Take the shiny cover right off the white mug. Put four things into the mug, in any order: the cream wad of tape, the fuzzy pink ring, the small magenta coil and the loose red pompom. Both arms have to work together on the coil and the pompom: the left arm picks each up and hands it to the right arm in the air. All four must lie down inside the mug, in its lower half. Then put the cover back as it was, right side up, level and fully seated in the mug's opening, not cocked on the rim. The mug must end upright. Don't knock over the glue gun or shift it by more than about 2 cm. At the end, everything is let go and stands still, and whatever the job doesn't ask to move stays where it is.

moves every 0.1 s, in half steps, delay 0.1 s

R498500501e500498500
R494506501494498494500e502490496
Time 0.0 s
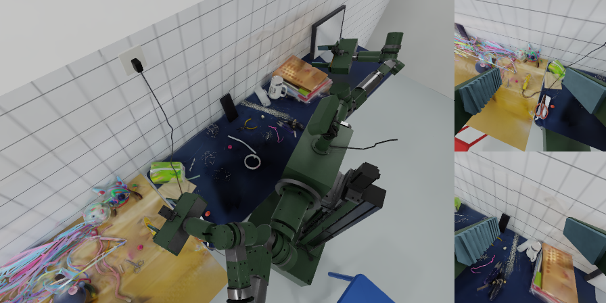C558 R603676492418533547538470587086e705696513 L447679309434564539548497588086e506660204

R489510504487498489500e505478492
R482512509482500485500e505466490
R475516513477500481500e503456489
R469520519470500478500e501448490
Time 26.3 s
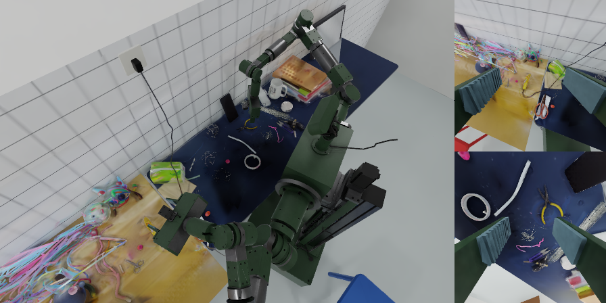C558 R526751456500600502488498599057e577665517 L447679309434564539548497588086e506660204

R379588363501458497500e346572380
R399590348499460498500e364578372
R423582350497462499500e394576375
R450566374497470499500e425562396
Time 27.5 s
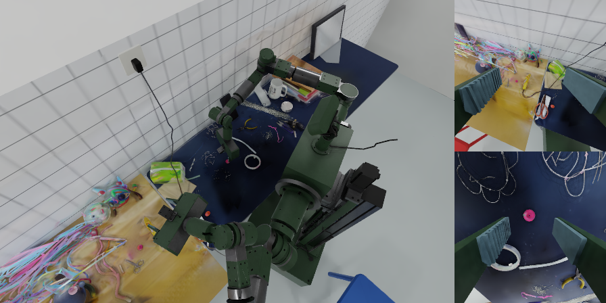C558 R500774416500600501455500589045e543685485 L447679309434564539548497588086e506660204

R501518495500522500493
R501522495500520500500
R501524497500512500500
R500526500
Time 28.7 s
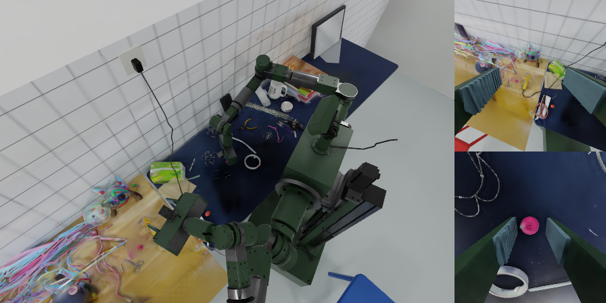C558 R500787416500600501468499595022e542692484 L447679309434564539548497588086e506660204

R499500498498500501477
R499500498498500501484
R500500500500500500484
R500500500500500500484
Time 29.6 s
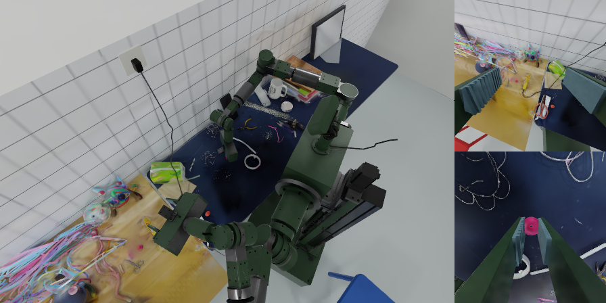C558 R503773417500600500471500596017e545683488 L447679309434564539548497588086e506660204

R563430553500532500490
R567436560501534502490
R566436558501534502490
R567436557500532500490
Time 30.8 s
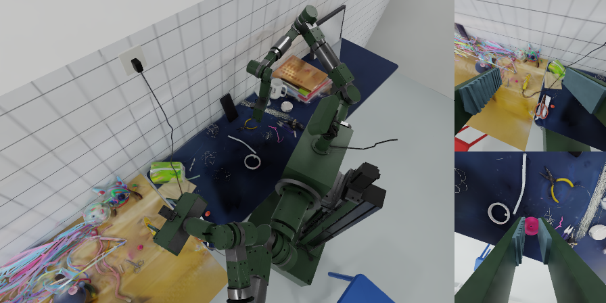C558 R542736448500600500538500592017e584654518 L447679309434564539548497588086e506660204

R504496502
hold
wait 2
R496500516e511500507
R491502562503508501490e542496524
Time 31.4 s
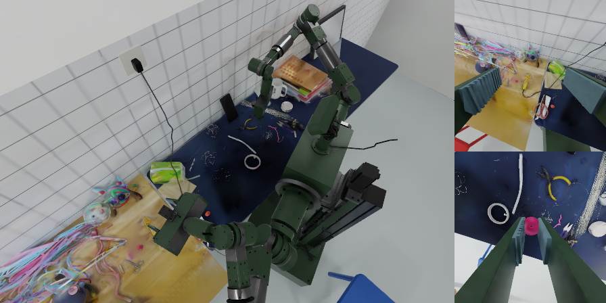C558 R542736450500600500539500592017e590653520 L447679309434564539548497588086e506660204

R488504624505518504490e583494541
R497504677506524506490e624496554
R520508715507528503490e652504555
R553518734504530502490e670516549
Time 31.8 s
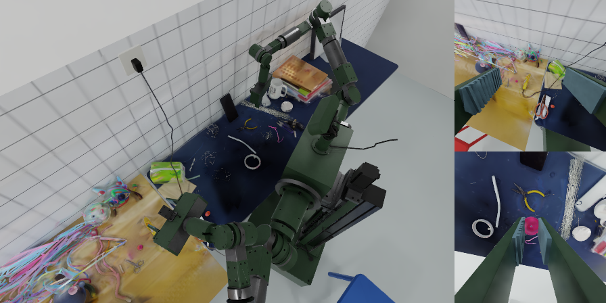C558 R542737484498600505552497585017e611654528 L447679309434564539548497588086e506660204

R587530733501530502490e681532540
R614542712497530499490e675546527
R625554677493526500490e660554513
R623560634492520498490e635554503
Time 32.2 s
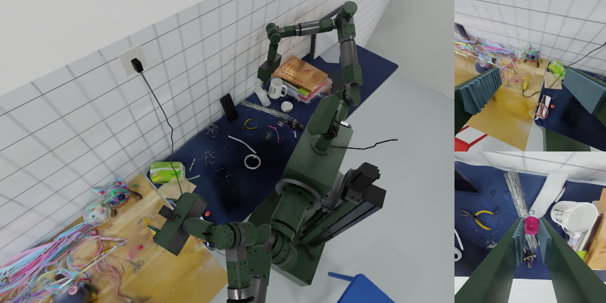C558 R564746529499600504568498573017e643661534 L447679309434564539548497588086e506660204

R601554591493514500490e599548498
R564536548496508500490e561532496
R524514516e522512498
R504502502
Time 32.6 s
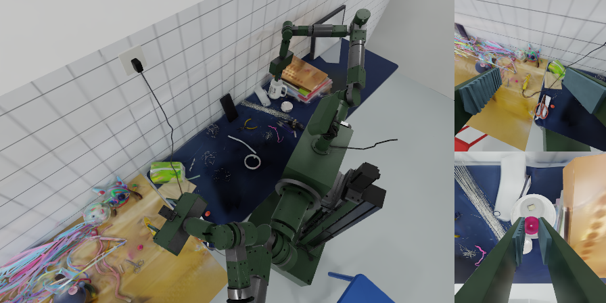C558 R579754541500600501573499569017e660668535 L447679309434564539548497588086e506660204

hold
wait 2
R500508500
R499516503
R500522500
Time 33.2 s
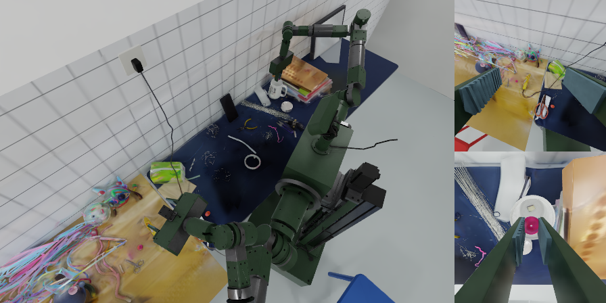C558 R578755541500600501573500569017e660668535 L447679309434564539548497588086e506660204

R500524500498502501490
R500526500497500502490
R499526498
R499526498497500502490
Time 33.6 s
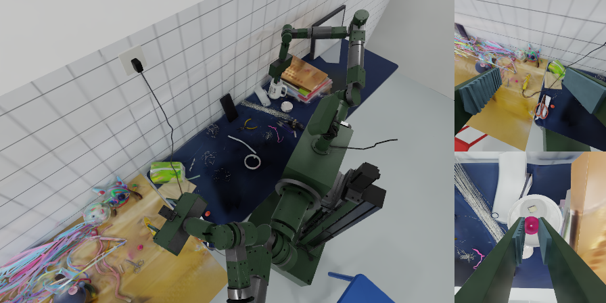C558 R578760541499600499573502569017e660670535 L447679309434564539548497588086e506660204

R499526498
R499526498498500504490
R499526498
R499526498497502502490
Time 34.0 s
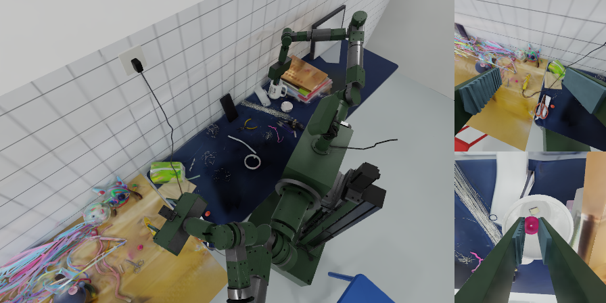C558 R577765541496600498573504569017e660672536 L447679309434564539548497588086e506660204

R499526498497500502490
R499528498497500502490
R499528498497500502490
R499526498498500504490
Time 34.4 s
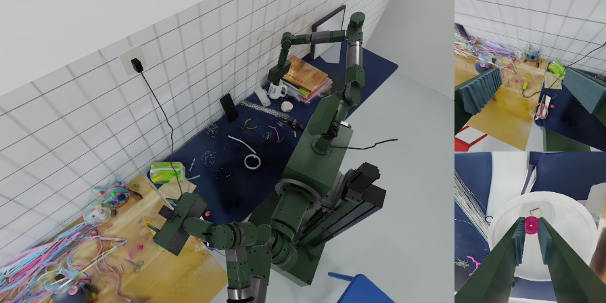C558 R577771540495600495572507569017e660674537 L447679309434564539548497588086e506660204

R499526498
R499522498497500502490
R501520497
R502512499498502501514
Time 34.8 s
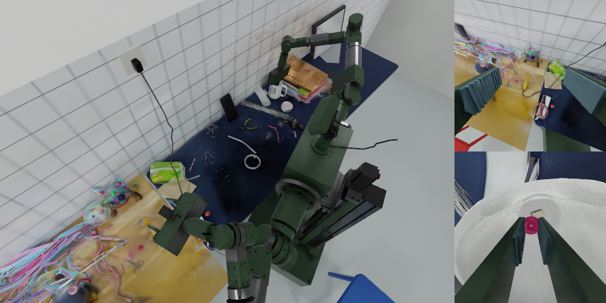C558 R577776540493600494572510569017e660675537 L447679309434564539548497588086e506660204

R500504500500500500511
hold
hold
hold
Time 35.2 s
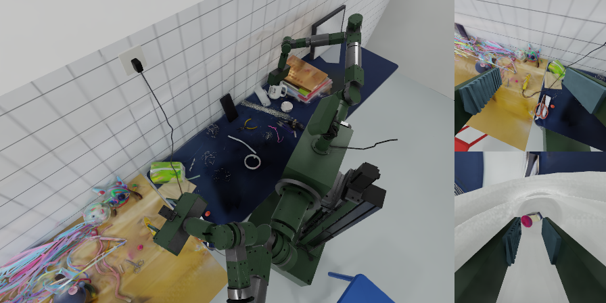C558 R577776540493600493572510568028e660676537 L447679309434564539548497588086e506660204

hold
R501480502502500499500
R502460503503500498500
R502436503506500494500
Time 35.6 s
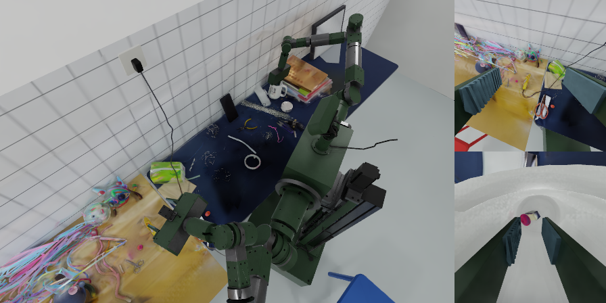C558 R578773540494600494572508568028e660674537 L447679309434564539548497588086e506660204

R505420504508500490500
R499420503508500493500
R496426500505500497500
R490452495501500502500
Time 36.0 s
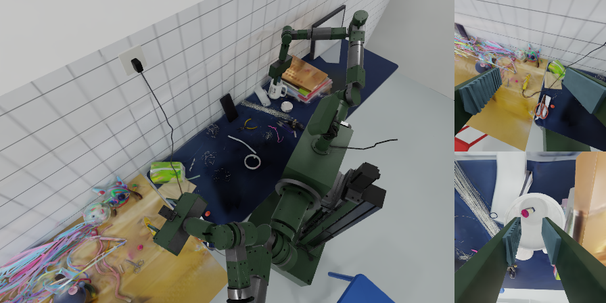C558 R578757541499600499573501569028e660670535 L447679309434564539548497588086e506660204

R485474490498500504500
R491490494
R496498498
R500500500
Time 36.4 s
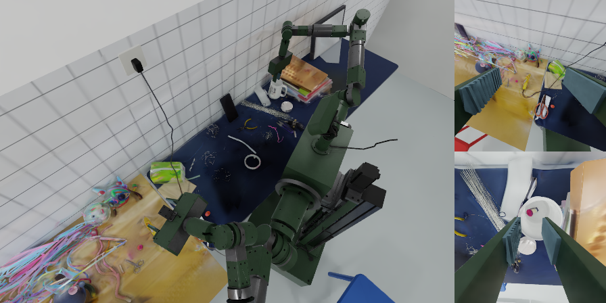C558 R576753540497600498573503569028e660668535 L447679309434564539548497588086e506660204

hold
L498502501501500497500e498498501
L490510503500496493500e494492506
L478520506502492485500e489482513
L466534509503490477500e482474520
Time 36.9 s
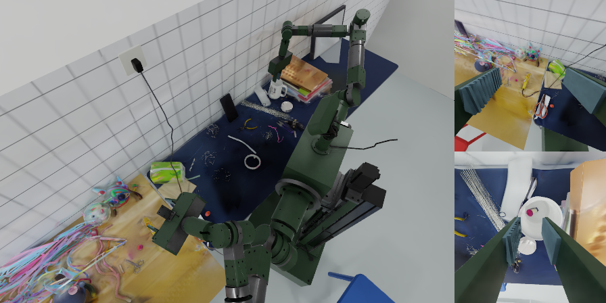C558 R576753540497600498573503569028e660668535 L445681310436567538546494589086e504657206

L455546511503486470500e475468529
L449558512503482466500e468462536
L442570512502480461500e459462544
L435584512501476460500e449462552
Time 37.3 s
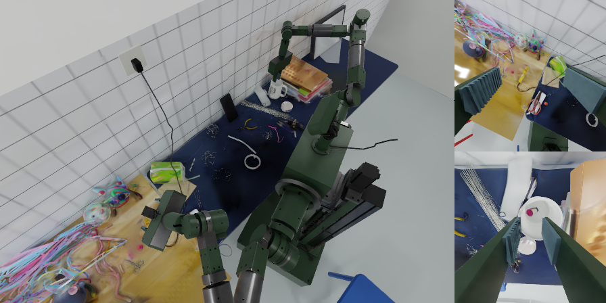C558 R576753540497600498573503569028e660668535 L435692312450580532531482593086e498651213

L432598511500472461500e440466560
L430608507500470461500e433472566
L432618504497468460500e427478572
L434630500493466462500e421488578
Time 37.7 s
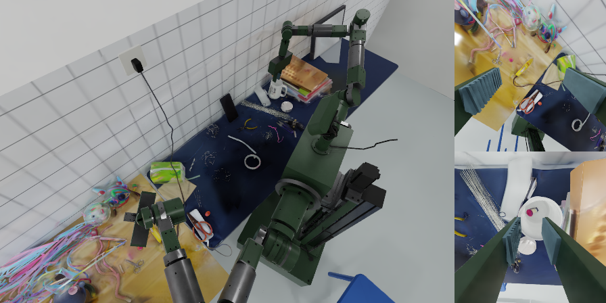C558 R576753540497600498573503569028e660668535 L420713314468592523504477597086e485645226

L439638495491466466500e419500579
L446642488490466468500e421512578
L454642486491468473500e423522574
L462640483490470476500e427530572
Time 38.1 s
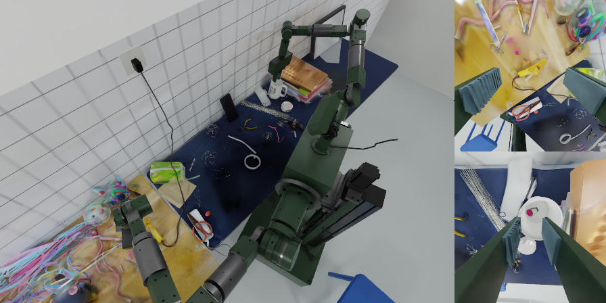C558 R576753540497600498573503569028e660668535 L408741312485598512475485596086e469647241

L470634478488472479500e434536568
L479620477487476482500e443538560
L486606480489482486500e451538551
L491588482493486488500e463534539
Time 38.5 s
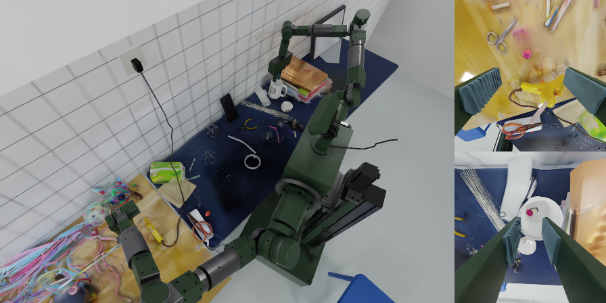C558 R576753540497600498573503569028e660668535 L403766308497600502457497590086e457653253

L495564484495488491500e474526527
L497536490495492496500e486516515
L498514497e494506506
L500504500
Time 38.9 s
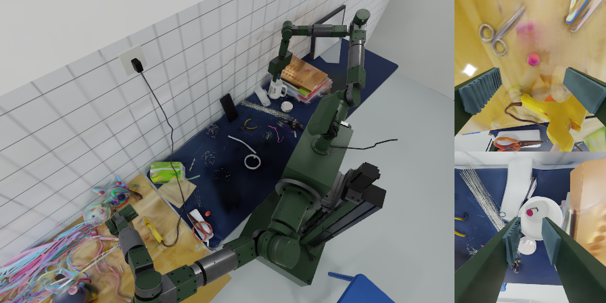C558 R576753540497600498573503569028e660668535 L402775306501600499452501588086e453658258

hold
hold
hold
L498508501500500500460
L497516499500500500460
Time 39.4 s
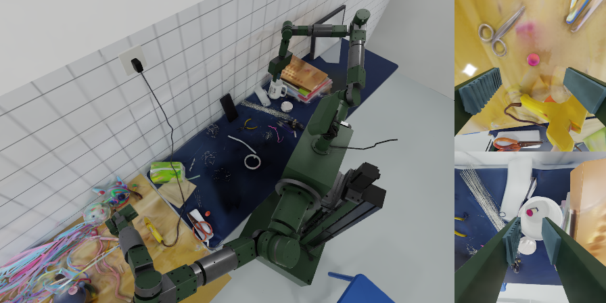C558 R576753540497600498573503569028e660668535 L402775306501600499452501588071e452658259

L496522500500500500467
L496524500500500500486
L497524499500500500494
L497524499
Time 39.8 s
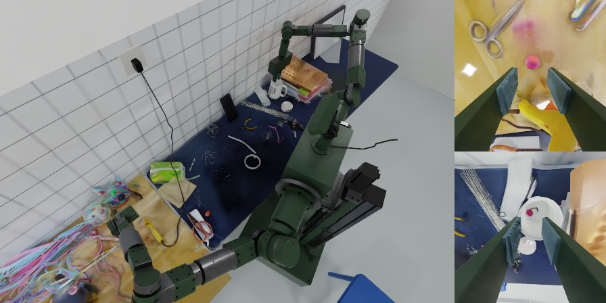C558 R576753540497600498573503569028e660668535 L402780306501600499452501587039e451660260

L498524501
L498524501
L500524500
L500526500
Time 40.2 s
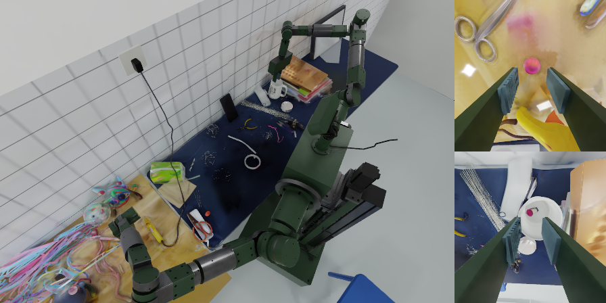C558 R576753540497600498573503569028e660668535 L401785306501600499452501588039e449663261

L500522500
L502520499
L500510500500500500461
L500502500500500500462
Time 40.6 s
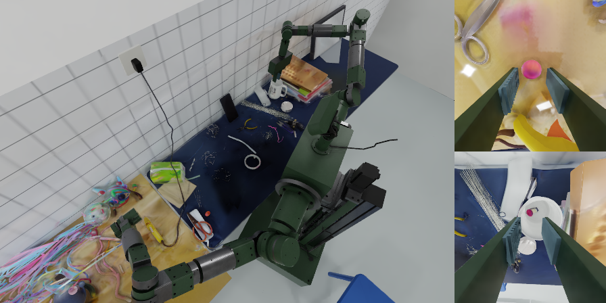C558 R576753540497600498573503569028e660668535 L401788307500600500452500588022e448664262

L498496497500500500477
L499496498500500500479
L500498500500500500479
L500500500500500500479
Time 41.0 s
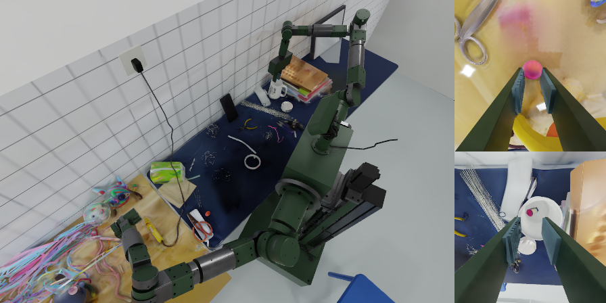C558 R576753540497600498573503569028e660668535 L401788307500600500452500588021e449663261

L500476500
L500450500
L498420501505506501490
L498402501509514504490
L497396502515520505490
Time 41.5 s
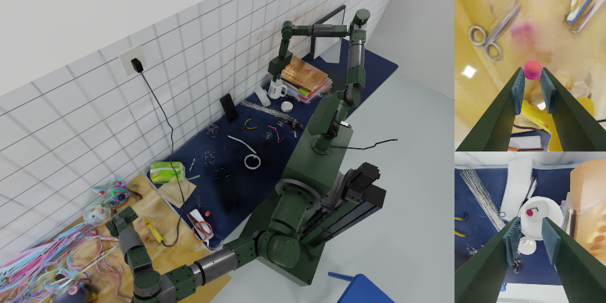C558 R576753540497600498573503569028e660668535 L401773306499600502457498590021e453659255

L499396503516524504490
L499398503516524504490
L498402504516524504490
L498430501514516503490
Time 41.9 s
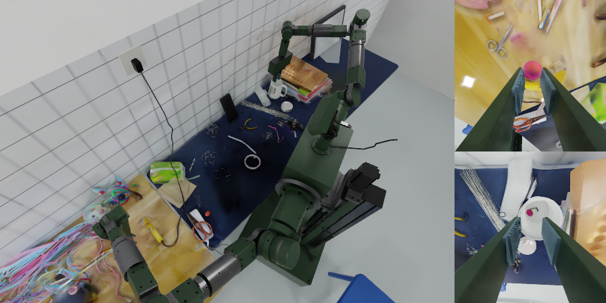C558 R576753540497600498573503569028e660668535 L401752307499599514475486596021e460656244

L498456501508510502490
L500480500504504500490
L500494500
hold
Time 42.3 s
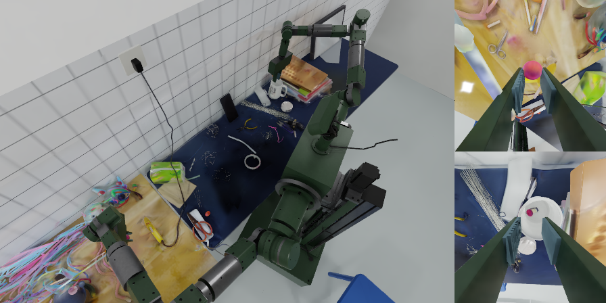C558 R576753540497600498573503569028e660668535 L401747307499598518479482596021e462656241

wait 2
L499498514500506504490e499496505
L497490553503518510490e492490526
L500484608507534515490e481482554
L513484665510552517490e470480581
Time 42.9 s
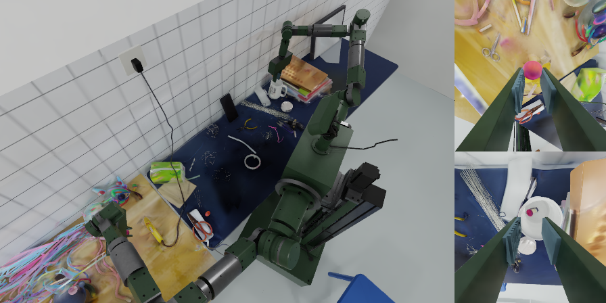C558 R576753540497600498573503569028e660668535 L400744318495598521493478597021e460655247

L540490714514566520490e462484607
L580504756519578519490e458494628
L631518783524588516490e455510646
L691528793530592510490e458528659
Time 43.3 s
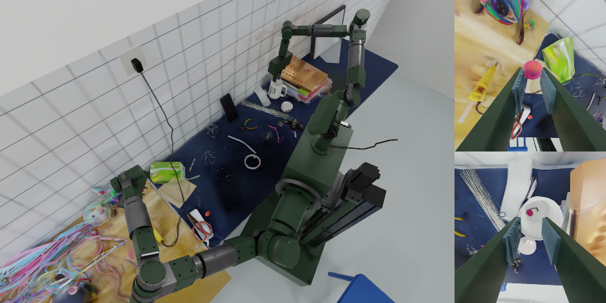C558 R576753540497600498573503569028e660668535 L416743371498592538550468580021e453654269

L629522667518552503490e478522595
L656522653522552498490e482532595
L746512709538576498490e480556633
L681514634525548494490e487542594
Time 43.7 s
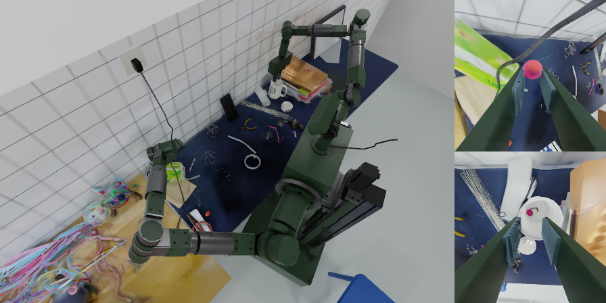C558 R576753540497600498573503569028e660668535 L456746415520582554581455537021e448660294

L686502607526544489490e494550587
L757480632540558485490e497572614
L788470613541558480490e503582622
L738458573537544480490e509574595
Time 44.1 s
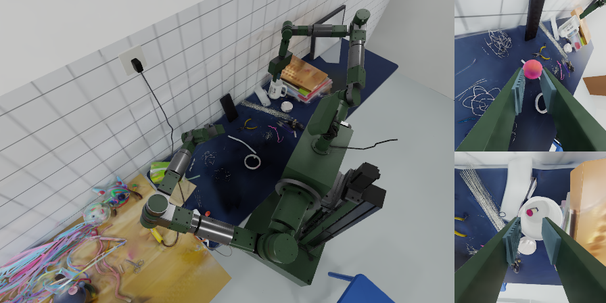C558 R576753540497600498573503569028e660668535 L504742438549564560582444493021e447673315

L676458543529530482490e511558568
L603474520516516488490e508534540
L538490505506506494490e504514514
L507498500
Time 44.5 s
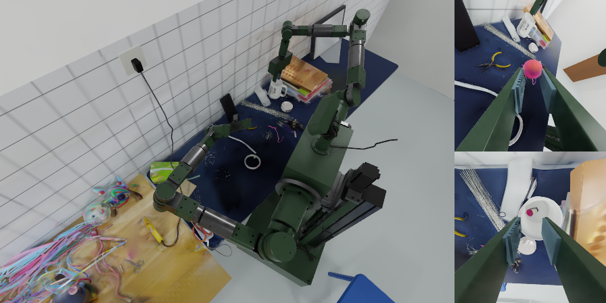C558 R576753540497600498573503569028e660668535 L529737443563550559575439473021e448681327

hold
hold
hold
R481494488500500504500e493494500
R427474453499500514500e465476500
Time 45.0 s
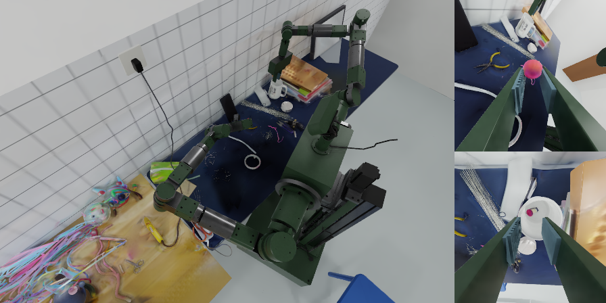C558 R575753539496600498573504568028e656666535 L529736444563550559574439473021e448682327

R366452401497498525500e431454497
R329436344492496533500e402436492
R325430292483494534500e382428483
R346432252474492530500e370430471
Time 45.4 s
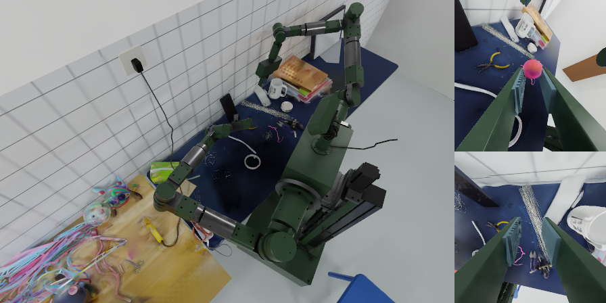C558 R541740508473596491569525568027e641656532 L529736444563550559574439473021e448682327

R384444238469494521500e372438463
R428458256468494512500e386448459
R463472303473494505500e411462461
R486486380482498501500e445478475
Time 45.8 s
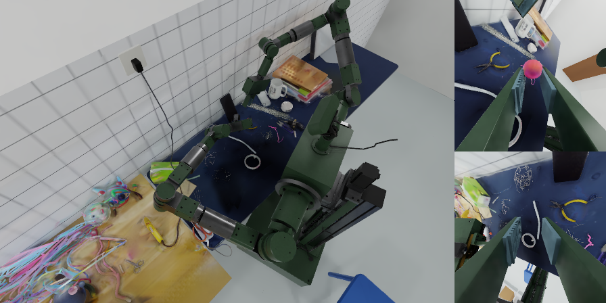C558 R524730458464588469563548561027e620646526 L529736444563550559574439473021e448682327

R497496453494498501500e479492489
R501500490
hold
hold
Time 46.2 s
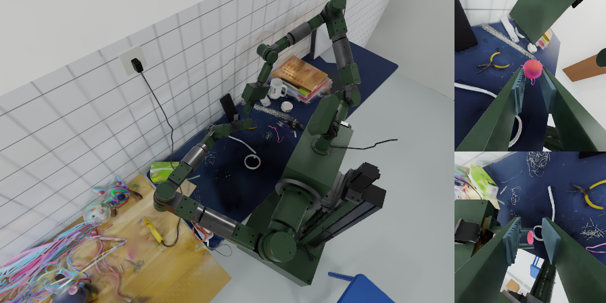C558 R523730452464587466562550560027e614644524 L529736444563550559574439473021e448682327

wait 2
R501504495
R501508490
R503512486
R504512484
R506514482
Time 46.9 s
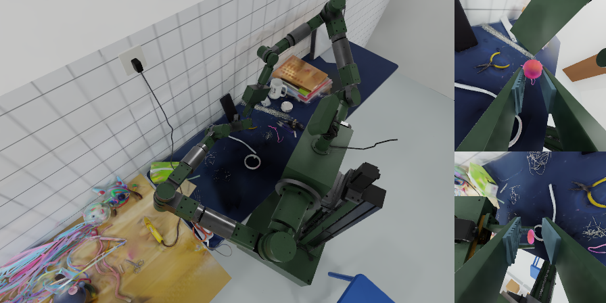C558 R524732449464586465562550560027e613643523 L529736444563550559574439473021e448682327

R506514482
R505512485
R503510486
R502506492500500500472
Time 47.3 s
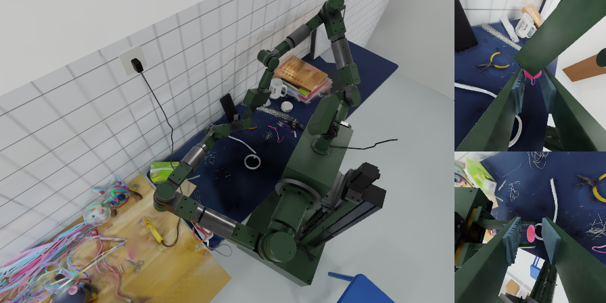C558 R525735446464586465562550560027e611642522 L529736444563550559574439473021e448682327

R501502497500500500472
R498500501500500500488
hold
hold
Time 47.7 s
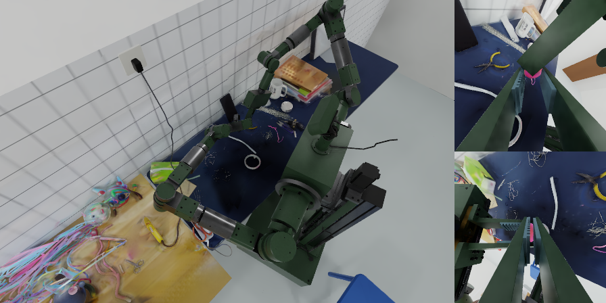C558 R525735446464587466563550560004e611642521 L529737443563550559574439473021e448682327

hold
L498500501500500500515
L500500500500500500515
L500500500500500500510
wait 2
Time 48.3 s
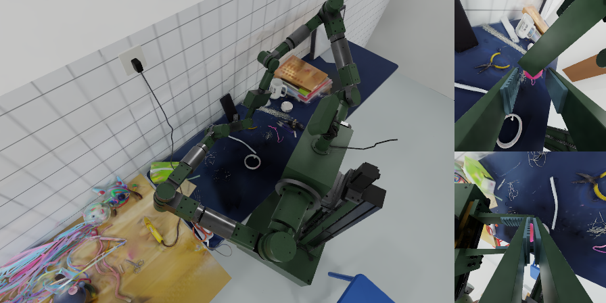C558 R525735446464587466563550560004e611642521 L528736444563550560574439473036e448680326

hold
R497488514 L493488488
R494476529 L486476473
R503450540506502491496 L500450465493490500522
R516428546514502485496 L519428463486480497522
R521420543515500486496 L528420465487478498507
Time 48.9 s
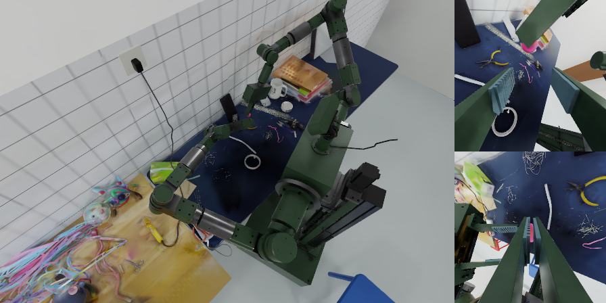C558 R526726454469590470566543562004e615640521 L529727437559552561575436482058e451668321

R524424539515500486496 L527426467486478499500
R517446527512500488496 L520446479491484501500
R509466515508500493496 L512466486496490500500
R504486507 L505486492e506488491
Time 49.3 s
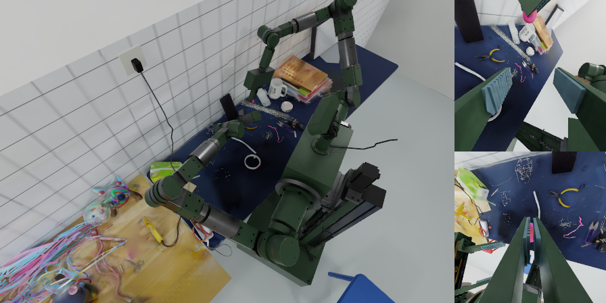C558 R530714460477595478569532565004e618635517 L533715432552556564575434497058e460647316

R501496502 L502494499e495506499
hold
hold
hold
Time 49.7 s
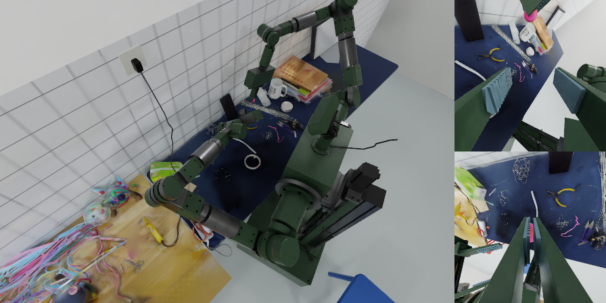C558 R530713460477595479569531565004e620635518 L534714432551556565575434497058e460646315

R503506524e510506508
R510522585507502500496e532518523
R526544659516506500496e562534540
R555568715520506495496e587552550
R594590740521506488496e604564552
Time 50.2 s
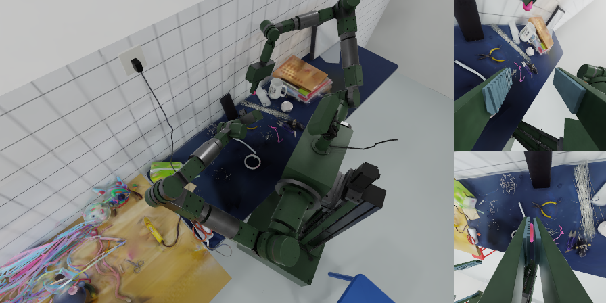C558 R536722490478597489570524568004e631642523 L534714432551556565575434497058e460646315

R631610736519506481496e611574545
R658620708513504476496e611576536
R664616663508502474496e597572525
R641596609504500479496e577560514
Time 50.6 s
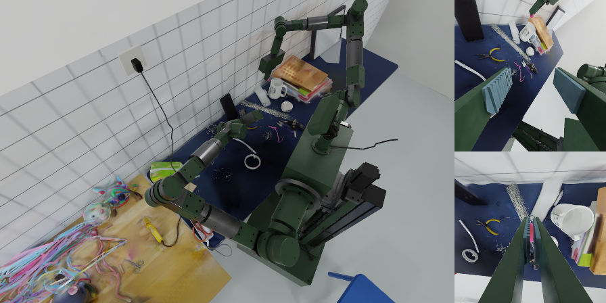C558 R566746535494600501573504568004e650655531 L534714432551556565575434497058e460646315

R592560559501500486496e548538506
R536522520e518514503
R507504503
hold
